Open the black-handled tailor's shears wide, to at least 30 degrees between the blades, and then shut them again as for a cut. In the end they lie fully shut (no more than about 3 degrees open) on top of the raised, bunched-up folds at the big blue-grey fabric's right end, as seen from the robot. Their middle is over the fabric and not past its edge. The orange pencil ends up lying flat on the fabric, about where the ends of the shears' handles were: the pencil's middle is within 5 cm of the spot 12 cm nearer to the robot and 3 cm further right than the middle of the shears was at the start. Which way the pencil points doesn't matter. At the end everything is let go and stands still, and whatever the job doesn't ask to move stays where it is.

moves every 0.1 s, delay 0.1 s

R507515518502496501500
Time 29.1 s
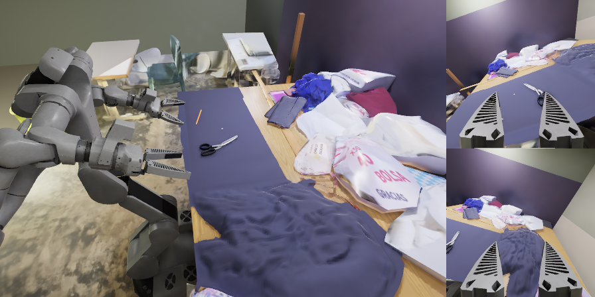C542 R477634378589539524536472411119e359653324 L448689522592536518507529405119e288648490

R514530535504493502500
R517534546505491502500e507523514
R518533548505491502500e504517512
R515538551505490505500
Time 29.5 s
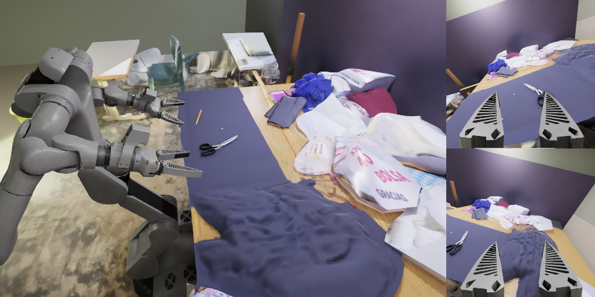C542 R483646392585540534545478413119e363660328 L448689522592536518507529405119e288648490

R516538551504490505500
R520537550503490506500e525492490
R520537552503490507500e535482483
R519540552501490508500
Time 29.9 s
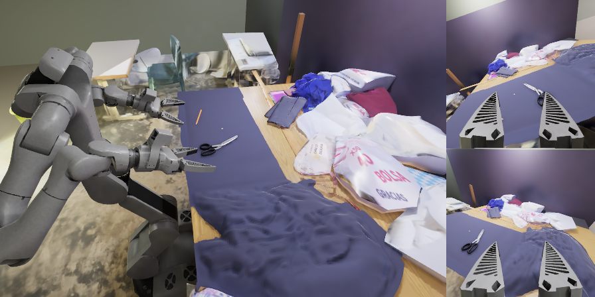C542 R489664414575545549559489420119e372661328 L448689522592536518507529405119e288648490

R520537553499490509500
R521530548498491508495
R522523542497492507495
R520518538496493507489
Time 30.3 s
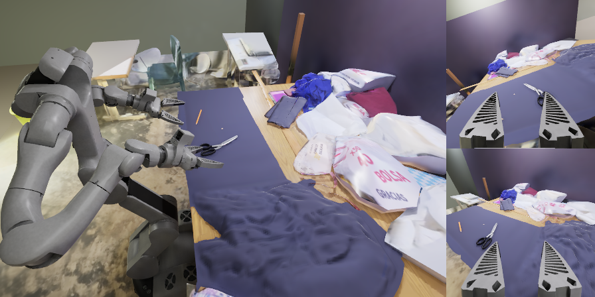C542 R492683437558556559571501429115e394651323 L448689522592536518507529405119e288648490

R525511533495495506492e569515532
R525511544494494509483e578550563
R519515563494492513488e588551583
R510517580491491516477e597530600
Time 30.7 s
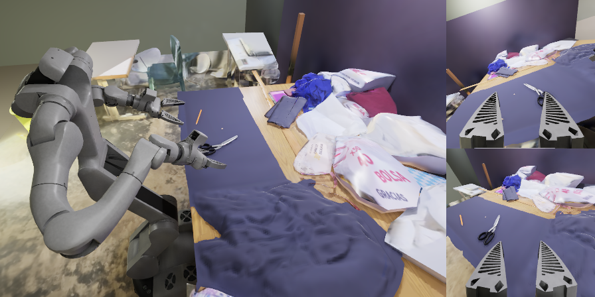C542 R496696446547568557573507432094e415650332 L448689522592536518507529405119e288648490

R505517586489492518484e593504606
R503507572489495513482e571486587
R505497553492499507492
R498503539493503506485
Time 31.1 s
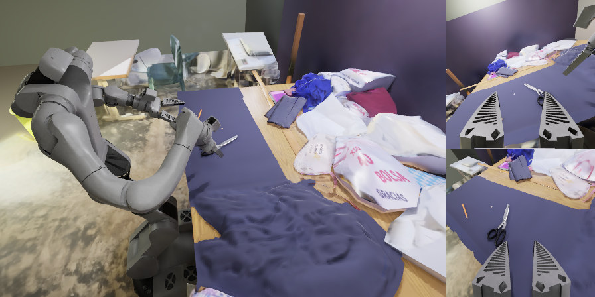C542 R494709472524584548575515435066e443654364 L448689522592536518507529405119e288648490

R498505535493506506490
R498503538492510504484
R490509542490512504490e530436554
R489506547491514501495
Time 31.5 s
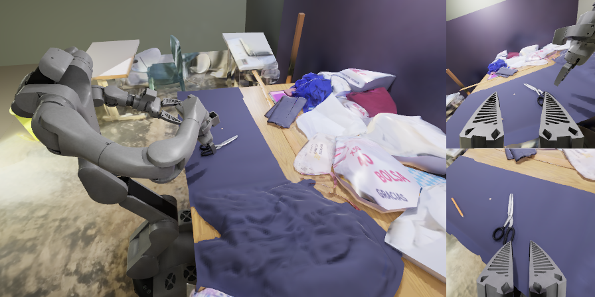C542 R486718484517593533566515426043e455637379 L448689522592536518507529405119e288648490

R483509550491516499500
R482510539493513498500e498461568
R489505530495509496500
R496501517498504497500
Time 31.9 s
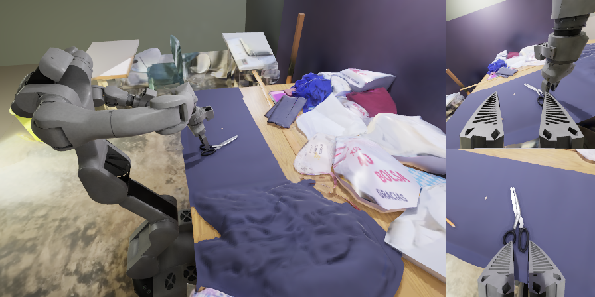C542 R479724497521596518549506413040e459620403 L448689522592536518507529405119e288648490

R498501506
hold
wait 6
R502508500
R504515501
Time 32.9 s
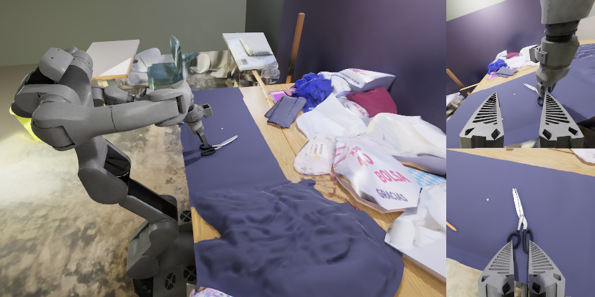C542 R478725500523596517548504412040e457618409 L448689522592536518507529405119e288648490

R502517502
R500515501e498495507
R499513501e499491507
R503506504
